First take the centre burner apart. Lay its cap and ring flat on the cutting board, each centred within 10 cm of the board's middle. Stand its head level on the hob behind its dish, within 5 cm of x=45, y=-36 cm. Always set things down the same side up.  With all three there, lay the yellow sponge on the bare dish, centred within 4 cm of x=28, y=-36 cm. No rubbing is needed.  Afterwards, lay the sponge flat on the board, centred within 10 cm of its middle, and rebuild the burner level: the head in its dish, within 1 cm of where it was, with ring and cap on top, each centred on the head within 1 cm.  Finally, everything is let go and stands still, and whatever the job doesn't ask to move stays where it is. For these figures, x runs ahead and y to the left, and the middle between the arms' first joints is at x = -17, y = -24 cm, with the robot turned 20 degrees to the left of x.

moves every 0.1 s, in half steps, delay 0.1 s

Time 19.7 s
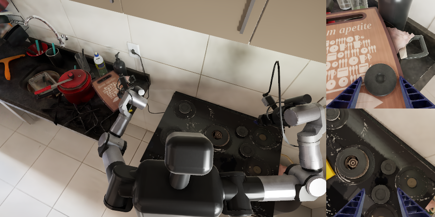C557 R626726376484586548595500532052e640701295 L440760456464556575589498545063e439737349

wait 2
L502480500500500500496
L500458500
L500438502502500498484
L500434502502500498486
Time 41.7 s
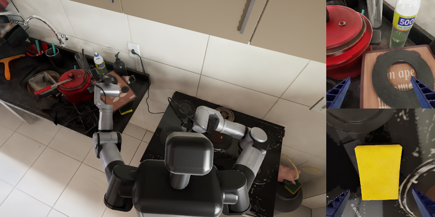C557 R554785366500600500564500577099e608720343 L400747459458556571585497553099e433730351

R498548498e508486499
R506538501
R504532500
R502518500
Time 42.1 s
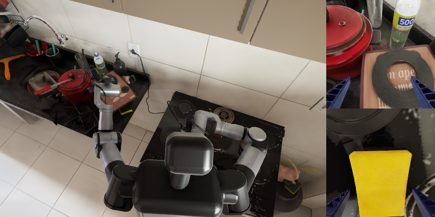C557 R553793366500600500564500577099e608720343 L400747459458556571585497553099e433730351

R500506500e504490500
Re504486500
hold
hold
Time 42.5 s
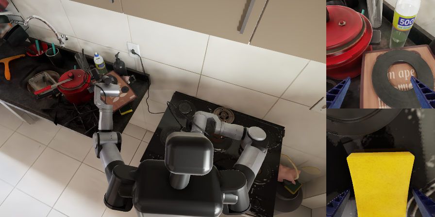C557 R553794365500600500564500577099e608719343 L400747459458556571585497553099e433730351

R502500500500502500469
R500500500500502500469
R500500500500500502480
R500500500500500502494
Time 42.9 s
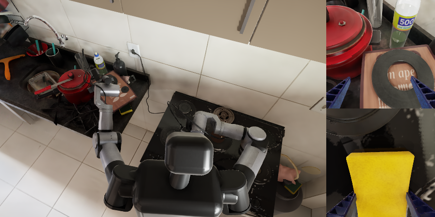C557 R553794366500600500564500576073e608719343 L400747459458556571585497553099e433730351

hold
hold
hold
R498476500500500500506
R500454500
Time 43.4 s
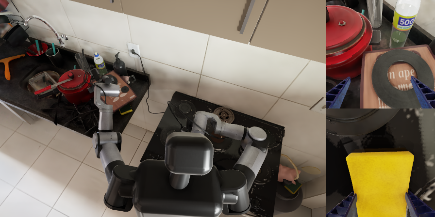C557 R553793365500600499565501576072e609717343 L400747459458556571585497553099e433730351

R500438504
R500434504e503438508
R500460504e503450506
R503488506
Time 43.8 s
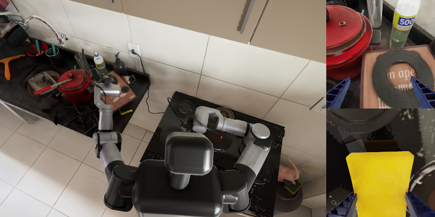C557 R553781366499600500565501576072e609711344 L400747459458556571585497553099e433730351

hold
hold
hold
R523500511500484500500
R544502521500470500500
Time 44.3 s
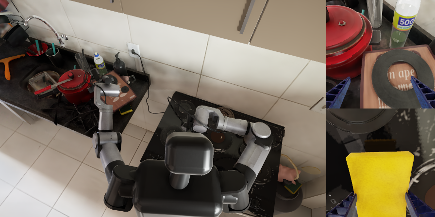C557 R555781366500600500560501580072e610709343 L400747459458556571585497553099e433730351

R553504526500468500500
R551502526502468500500e528476479
R553502528502468500500e528472479
R555502526500466498500
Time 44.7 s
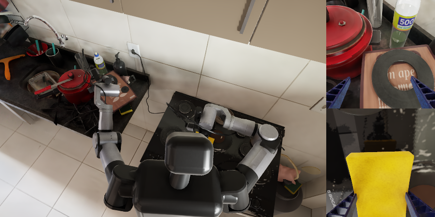C557 R565782372499600500538500593072e616706339 L400747459458556571585497553099e433730351

R555502526500468498500
R555502526500468500500
R555504526500468500500
R553504526500468500500
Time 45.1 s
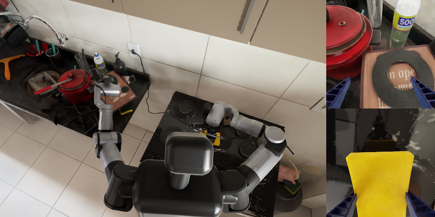C557 R576782377500600500513500599072e621703335 L400747459458556571585497553099e433730351

R553506526500468500500
R553510526500470500500
R540526519500480500500
R527542513500488500500
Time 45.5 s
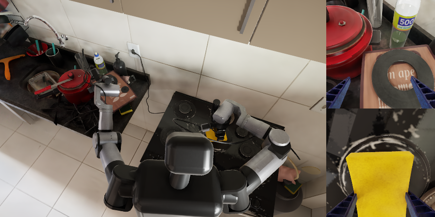C557 R586785382499600500491500600072e623704332 L400747459458556571585497553099e433730351

R512542503500494498500
R504534498
R498518498500498500524
R500508498498498500524
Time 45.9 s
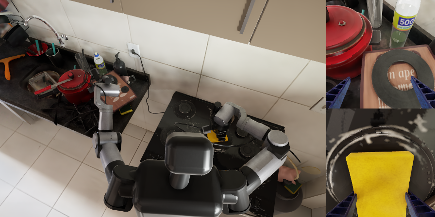C557 R588791382500600500488500599081e624706332 L400747459458556571585497553099e433730351

R500502500500500500515
hold
hold
hold
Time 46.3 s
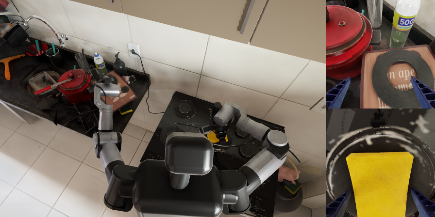C557 R587791382500600500488500599095e624706332 L400747459458556571585497553099e433730351

hold
R500476500
R500450500
R505444513504510504500
R512454521505522509500
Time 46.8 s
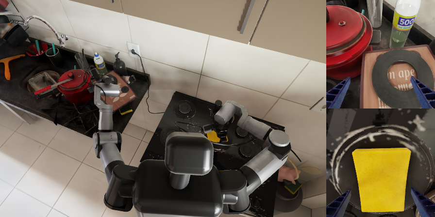C557 R588785383499600500491500600095e624704331 L400747459458556571585497553099e433730351

R521474526507530509500
R523486531509534509500
R523496529507536511494
R523498529507536511494
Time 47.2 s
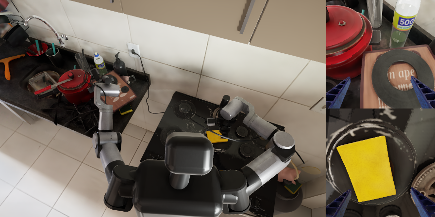C557 R592781388493600506515495599094e627702329 L400747459458556571585497553099e433730351

R525498529509536511494
R523498529509534511500
R523498529507534511500
R523498529507536513500
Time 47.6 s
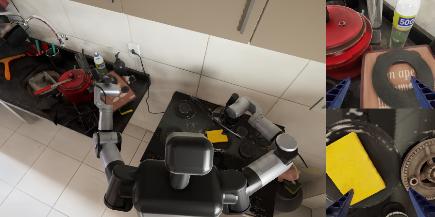C557 R597781394488598514539491591088e628702326 L400747459458556571585497553099e433730351

R525498529509536511495
R525498529509536511495
R523498529507534511494
R525498529507534511500
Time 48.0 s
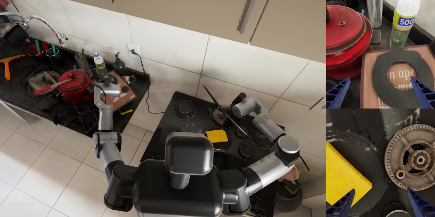C557 R602781400485596523562491578083e630702324 L400747459458556571585497553099e433730351

R525498531509534511495
R525498529509536511500
R523498529507536511500
R525498529507534511500
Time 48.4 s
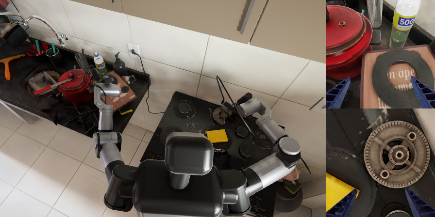C557 R607781406485593533581492558079e631703323 L400747459458556571585497553099e433730351

R525498529509534511495
R523498529507534511495
R527496529507534511493
R523496531509532511495
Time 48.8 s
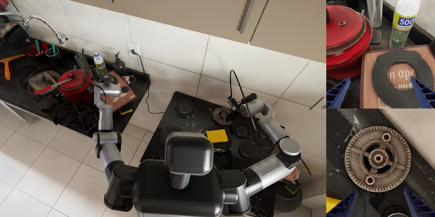C557 R612780412487590541593497536073e631703322 L400747459458556571585497553099e433730351

R514498520505520507500
R516480520504514502482
R523460531504514504482
R515468524504508504489
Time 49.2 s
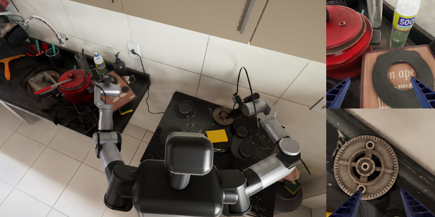C557 R617777416490589545597499523054e631704323 L400747459458556571585497553099e433730351

R503488510
R496498502
R496498502
R496498502
R496498502
hold
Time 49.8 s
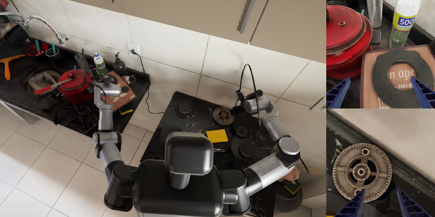C557 R617775417489588546597500522053e630703324 L400747459458556571585497553099e433730351

hold
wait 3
L511500505500504500500e502500500
L546494521502514502500e508500505
L596488541504528504500e515498508
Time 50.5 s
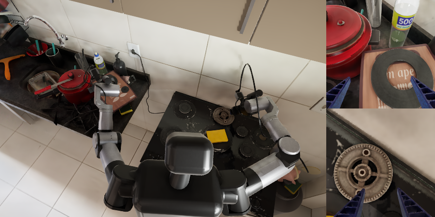C557 R617775418489588546597500522053e630703324 L403747461460556573587498550099e434730351

L653480553506542505500e523498513
L697478556507552507500e531496513
L738478548509562509500e534496516
L775484528509570509500e540496517
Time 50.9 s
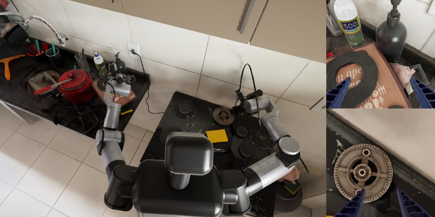C557 R617775418489588546597500522053e630703324 L442744471487552585599500515099e439729353

L800490499509576509500e544494517
L816500465507580509500e547494515
L818512425505582509500e549492515
L808524387503582506500e549492513
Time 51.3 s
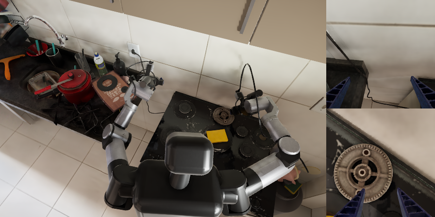C557 R617775418489588546597500522053e630703324 L505744465533548581591505460099e448728356

L786540353501580506500e547492511
L753552327499576508500e545490509
L718562309497572508500e546490507
L681564305493566507500e544490505
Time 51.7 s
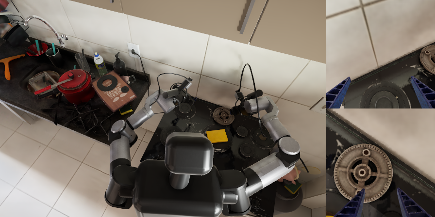C557 R617775418489588546597500522053e630703324 L558754431569551552556507418099e457726358

L640568310491558507500e538492504
L604564324491550505500e532492504
L571562345491542505500e526494501
L548550375493532505500e522494500
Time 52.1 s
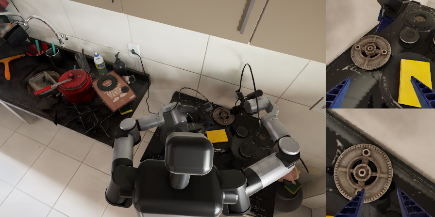C557 R617775418489588546597500522053e630703324 L581768394580556520522502403099e464724359

L530536409493522505500e518494500
L516520445496514504500e512496501
L506508479e504498500
L505500492
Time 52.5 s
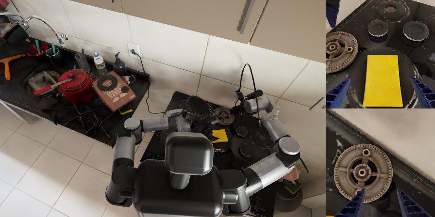C557 R617775418489588546597500522053e630703324 L585773382580559510512500401099e466724359

L504498496
L504498496
L504498496
L502498496
hold
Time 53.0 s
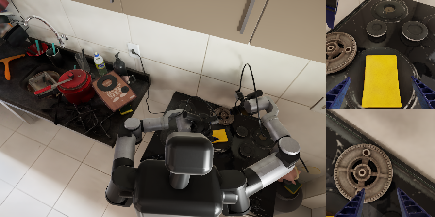C557 R617775418489588546597500522053e630703324 L585773382580559509512500401099e467724359

hold
L512520501
L524540503
L524554503500502500500
L519554506
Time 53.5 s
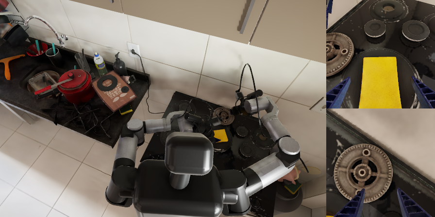C557 R617775418489588546597500522053e630703324 L589778382581558508510500401099e471727358

L511552505
L506550503
L500542502
L498534500
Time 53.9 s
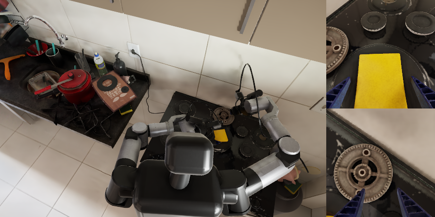C557 R617775418489588546597500522053e630703324 L591788382581558508510500401099e474731356

L498518502
L498508500
hold
hold
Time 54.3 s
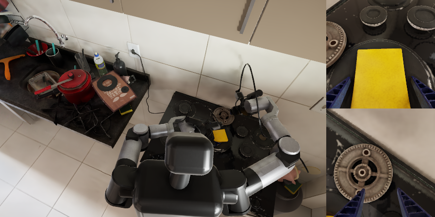C557 R617775418489588546597500522053e630703324 L591790382581559509510500401099e475733355

hold
L500502500500500500469
L500502500500500500469
L500500500500500500481
L500500500500500500495e502492504
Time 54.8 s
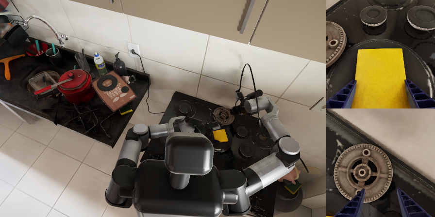C557 R617775418489588546597500522053e630703324 L591790382581558509510500401072e475732355

hold
hold
hold
L498480502500500500507
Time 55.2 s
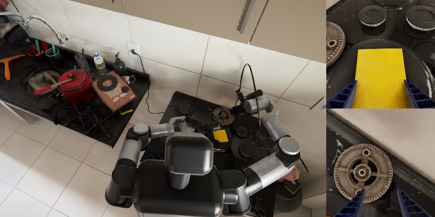C557 R617775418489588546597500522053e630703324 L591790382581558508510500401072e475731355

L498462502
L504444500
L504440496
L504440498
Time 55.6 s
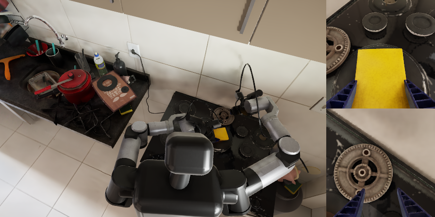C557 R617775418489588546597500522053e630703324 L591781383580559509511500401072e473727357

L502442496
L502464496
L502484496
L502498496
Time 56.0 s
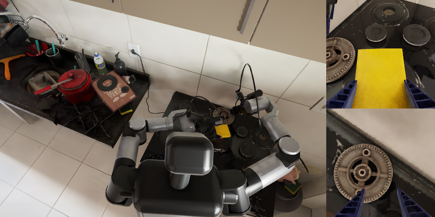C557 R617775418489588546597500522053e630703324 L591774383581558509510500401072e472723359

hold
hold
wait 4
L498498504500498500500e498500500
L486492517498494500500e490504501
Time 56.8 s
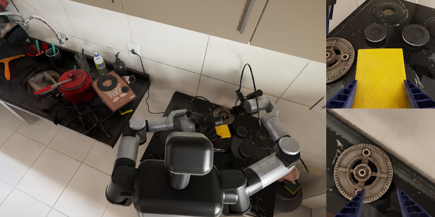C557 R617775418489588546597500522053e630703324 L591774383581559509511500401072e471724359

L470482535498488502500e478512500
L449474559498478502500e466520498
L431466579498470500500e456524497
L404464604498462502500e446528494
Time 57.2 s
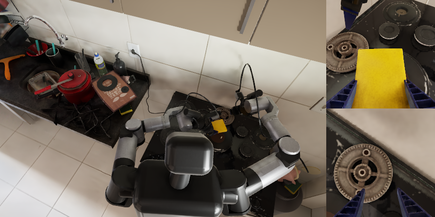C557 R617775418489588546597500522053e630703324 L581769394578560520525499403072e466727358

L373460627498450502500e441530489
L337456643500438502500e433532485
L296456649502430502500e428532480
L257456644502422502500e426532474
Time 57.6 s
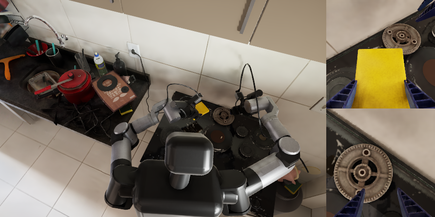C557 R617775418489588546597500522053e630703324 L549761423561561550563500423072e453732355

L222456628502412500500e425530470
L199456600502408498500e427524466
L187456562502408498500e432520464
L189456524504408498500e436518463
